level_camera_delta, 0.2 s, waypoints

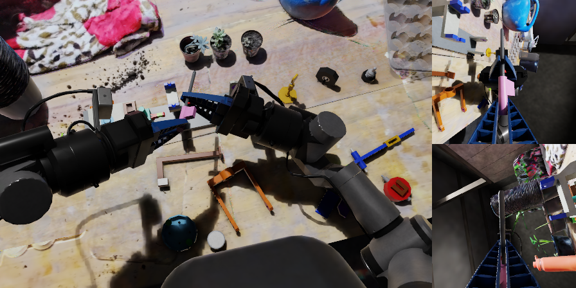R -54 632 298, -93 -27 24, -34 90 -28, 6. L -65 608 232, 76 43 50, 32 -90 28, 13. Camera 841, 0 95 31, 100 0 0

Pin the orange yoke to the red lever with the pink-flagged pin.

R500500500500500499515 L499500501500500500487
